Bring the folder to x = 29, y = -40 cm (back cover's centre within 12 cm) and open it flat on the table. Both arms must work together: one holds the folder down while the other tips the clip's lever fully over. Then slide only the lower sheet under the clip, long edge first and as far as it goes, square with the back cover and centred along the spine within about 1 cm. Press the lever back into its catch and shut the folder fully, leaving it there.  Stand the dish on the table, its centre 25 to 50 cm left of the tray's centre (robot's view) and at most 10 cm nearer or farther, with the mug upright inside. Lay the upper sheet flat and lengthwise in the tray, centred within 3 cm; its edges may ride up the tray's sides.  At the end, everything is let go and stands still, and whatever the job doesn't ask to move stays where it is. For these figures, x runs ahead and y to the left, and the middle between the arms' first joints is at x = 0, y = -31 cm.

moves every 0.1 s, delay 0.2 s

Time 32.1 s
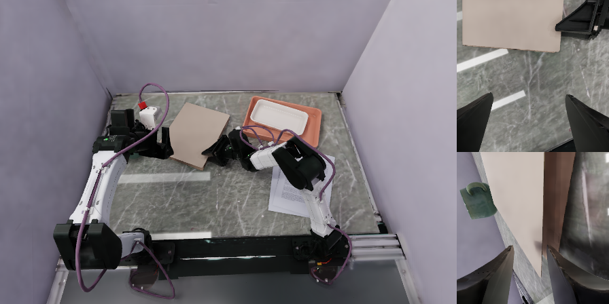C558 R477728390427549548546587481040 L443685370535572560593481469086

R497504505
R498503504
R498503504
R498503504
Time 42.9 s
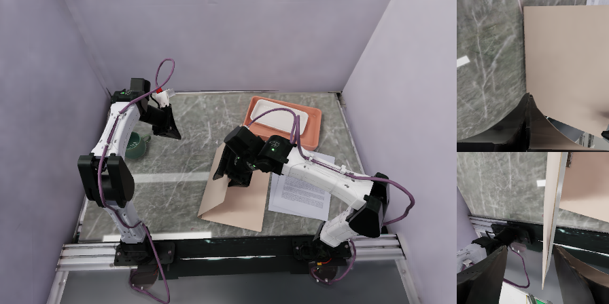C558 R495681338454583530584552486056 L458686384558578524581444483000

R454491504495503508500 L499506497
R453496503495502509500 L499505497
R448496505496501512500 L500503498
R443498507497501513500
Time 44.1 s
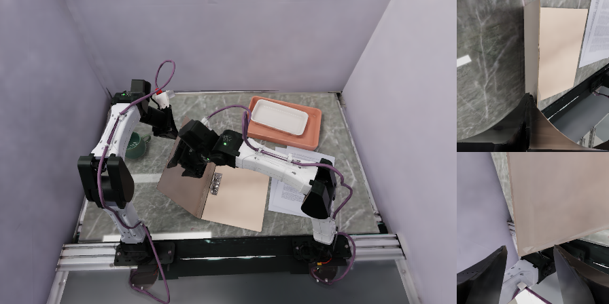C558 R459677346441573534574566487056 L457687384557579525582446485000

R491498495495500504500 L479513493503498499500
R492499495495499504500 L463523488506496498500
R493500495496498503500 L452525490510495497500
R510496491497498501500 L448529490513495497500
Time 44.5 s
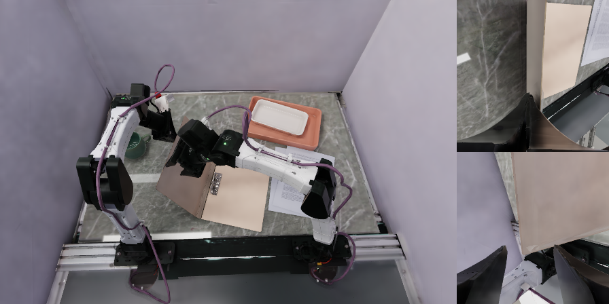C558 R458676347440572534572568485056 L455691381556579525583446487000

R527491490 L450531491516496496500
R552486486 L456536491517498496500
R572479484499500499500 L458539492517499496500
R579493490498499494500 L463541496516500496500
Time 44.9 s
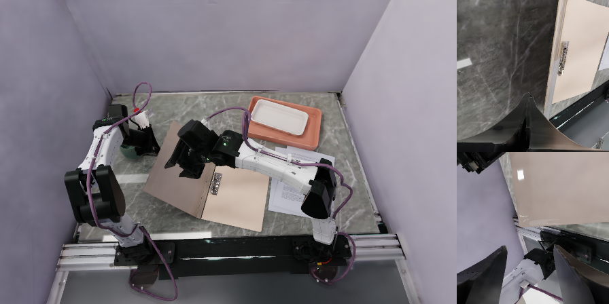C558 R457677345438572531571568484056 L440700375553578534584446492000

R579514501496499488500 L467542499516501497500
R574549507492497479500 L473542503514502497500
R570576506488495473500 L478543505511503497500
R569583503486494471500 L484541508508504497500
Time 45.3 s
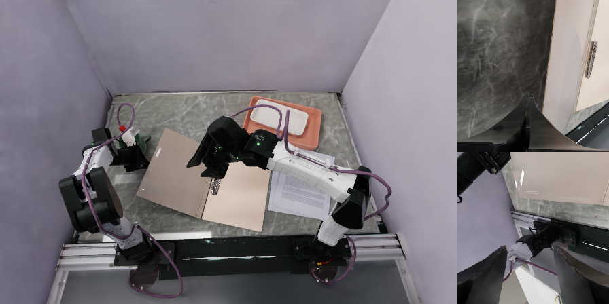C558 R478671343438573531571568482056 L426716369552573546584446492000

R569578501486493472500 L488537508506504497500
R568576501486493472500 L485525509505503497500
R569576500485493472500 L481517509505503496500
R570576499485493472500 L486489506504502496500
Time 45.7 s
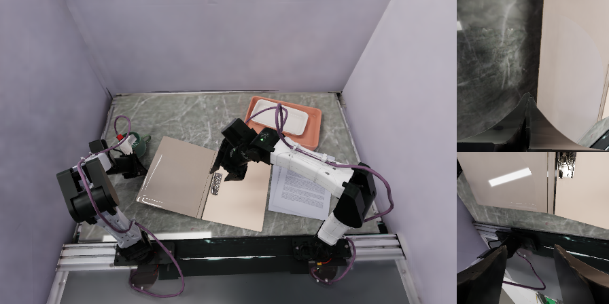C558 R494691347456587522585548477056 L421728370552571548584447489000

R571574497484493472500 L492463507504503497500
R562570495487493476500 L520452497502504504500
R552567493489494480500 L544451486501504510500
R539561491492495486500 L567465472497504517500
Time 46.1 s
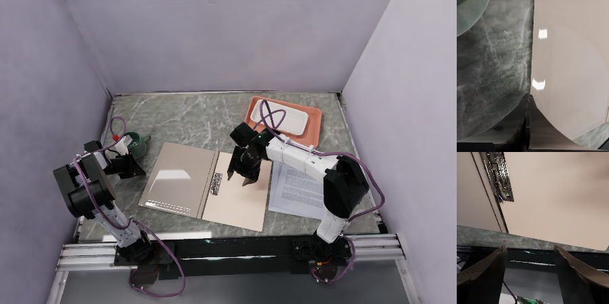C558 R510711351476597510593526476056 L416727371551570550584448488000

R527555493496496491500 L576484464492502521500
R519544496498497494500 L571499462489497524500
R516536497499498495500 L564505464488493527500
R515530498499499496500 L558506467490490528500
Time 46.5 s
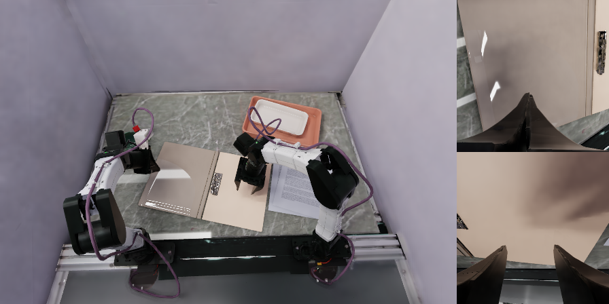C558 R517726350486599502596514477056 L435713367546574550589462474000

R516529496499499496500 L553504470492488530500
R518526494498499495500 L545507478494486527500
R518523494498499494500 L542506488498485523500
R518523493498499494500 L535515494499485516500
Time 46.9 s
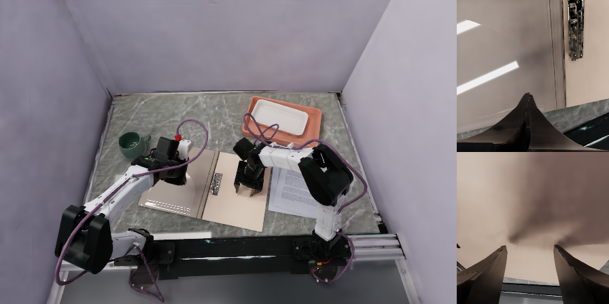C558 R517735350485599503596515478056 L464713352528588540594485468000

R518523493498499494500 L529522496500486512500
R518523493498499494500 L523520500501488508500
R519523494498499494500 L522516504502490505500
R519523494498499494500 L515508510503492502500
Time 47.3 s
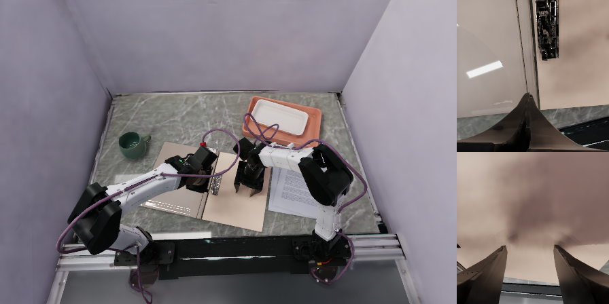C558 R517735350485599503596515478056 L477717347514592538596497472000

R519523494498499494500 L510502513504494501500
R518523493498499494500 L505499514504495501500
R518523493498499494500 L503498513503496501500
R518523493498499494500 L503499512503497501500
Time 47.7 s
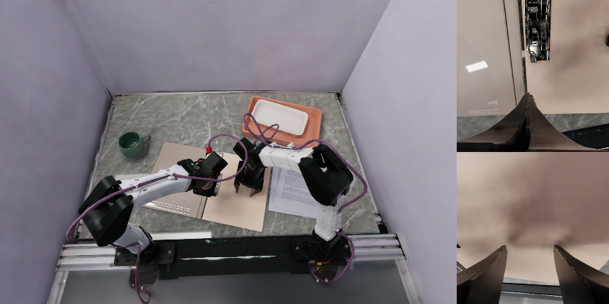C558 R517735350485599503596515478056 L482721345509592538597500477000

R519523494498499494500 L503499512503498502500
R519523494498499494500 L502500510502498502500
R519523494498499494500 L501500506
R518523493498499494500 L499501503
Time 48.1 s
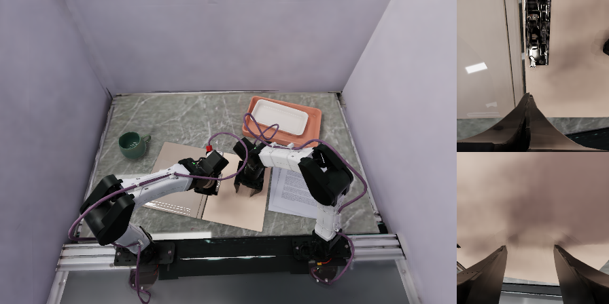C558 R517735350485599503596515478056 L483721346508592539598500479000

R518523493498499494500
R518523493498499494500
R519523494498499494500
R519523494498499494500
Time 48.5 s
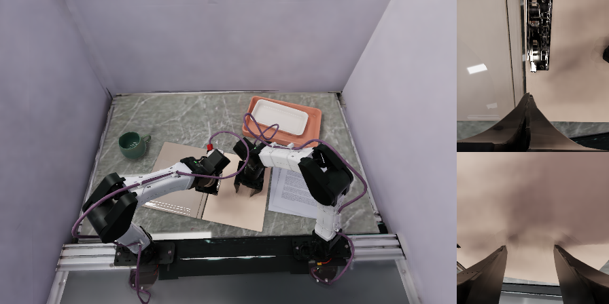C558 R517735350485599503596515478056 L483721348506591540598502480000

R518523494498499494500 L501506501500500500536
R518523493498499494500 L502511503500500500536
R518523493498499494500 L503520505500500500530
R519523494498499494500 L503526507
R519523494498499494500 L501528505
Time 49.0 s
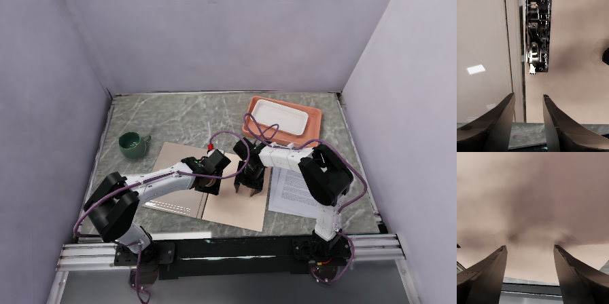C558 R517735350485599503596515478056 L484722349506591541598502480035

R519523494498499494500 L498527503
R518523493498499494500 L497523501
R518523493498499494500 L497520500
R518523493498499494500 L496517499
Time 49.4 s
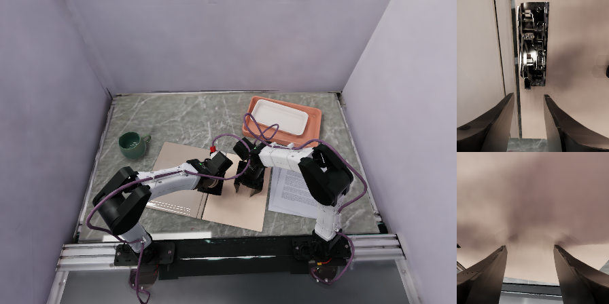C558 R517735350485599503596515478056 L486728351506591541598502481036

R519523494498499494500 L495516498
R519523494498499494500 L494512497
R519523494498499494500 L493510497
R518523493498499494500 L493508496
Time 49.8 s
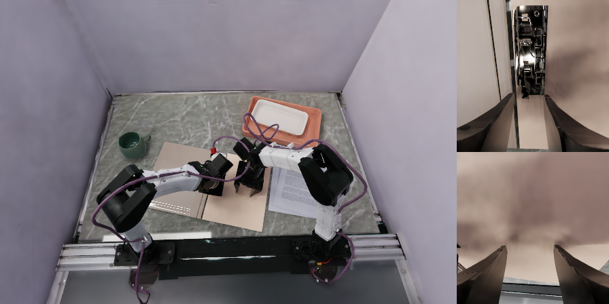C558 R517735350485599503596515478056 L486732351507591541598501481036

R518523493498499494500 L492507496
R518523493498499494500 L492507495
R518523494498499494500 L492508495
R519523494498499494500 L493506496
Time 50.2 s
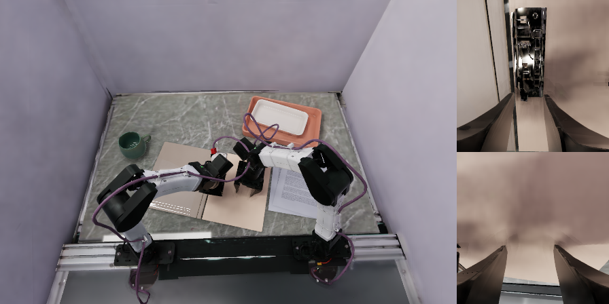C558 R517735350485599503596515478056 L487732351508590542598501481036

R519523494498499494500 L495504498
R518523493498499494500 L498501499
R518523493498499494500
R518523494498499494500
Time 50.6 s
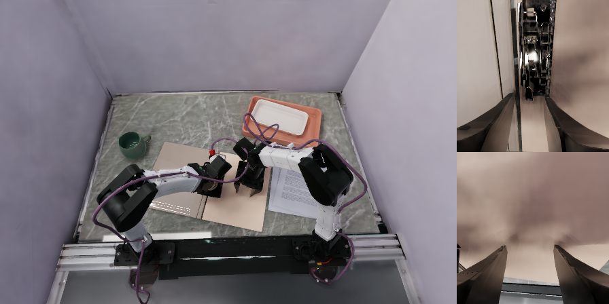C558 R517735350485599503596515478056 L485734350506591541598502481036

R519523494498499494500
R519523494498499494500
R518523494498499494500 L501500500500500500470
R518523493498499494500 L501500500500500500470
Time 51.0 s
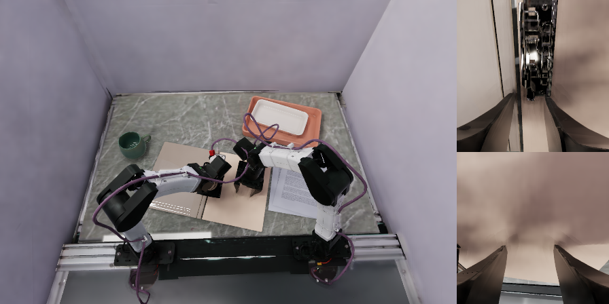C558 R517735350485599503596515478056 L484734350506591541598502481036

R518523493498499494500 L501500500500500500479
R519523493498499494500
R519523494498499494500
R519523494498499494500
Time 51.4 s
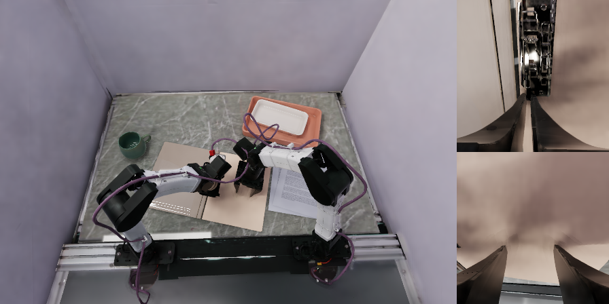C558 R517735350485599503596515479056 L485734350506591541598502480007

R519523493498499494500
R519523493498499494500
R519523493498499494500
R519523493498499494500
R519523493498499494500
R519523493498499494500
R519523493498499494500
R519523493498499494500
R519523493498499494500 L500495501
R519523493498499494500 L500490501
R519523493498499494500 L501483503
R519523493498499494500 L501476505
R519523493498499494500 L502471508
R519523493498499494500 L503467511
R519523493498500494500 L504467515
R519523493498500494500 L505467518502499497500
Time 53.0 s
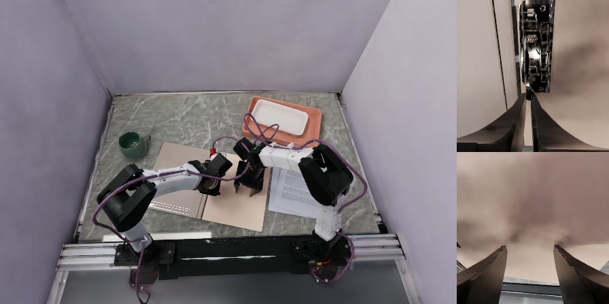C558 R516735350485599503596516479056 L484731351504592539598504480007

R519523493498500494500 L506469522501499496500
R519523493498499494500 L507470525501499496500
R519523493498500494500 L507474528500499497500
R519523493498500494500 L508478529500499498500
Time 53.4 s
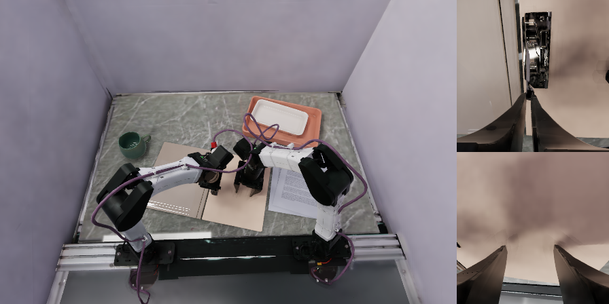C558 R516735350485599503596516479056 L485725354504593537598504480007

R519523493498500494500 L509480532500499498500
R519523494498500494500 L509482535500499497500
R519523493498500494500 L510484539501499496500
R519523493497499494500 L511487541501499496500
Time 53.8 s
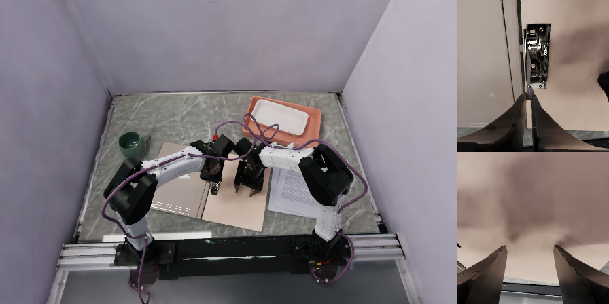C558 R516735350485599503596516479056 L486722357502595531598505480008

R519523493497499493500 L511492540501499497500
R519523493497499493500 L510497538500500497500
R519523493497500493500 L509502534499500498500
R519523493497500493500 L509505531498500498500
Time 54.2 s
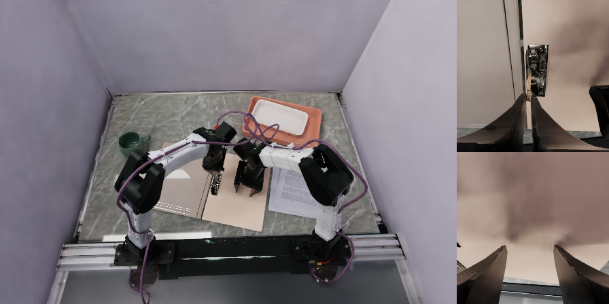C558 R516734351484599503596516479056 L488719366501597526598504480008

R519523493497499493500 L508509528498500498500
R519523493497499493500 L507511525497500498500
R519523493497500493500 L507514522496501498500
R519523493497500493500 L506516519495501499500
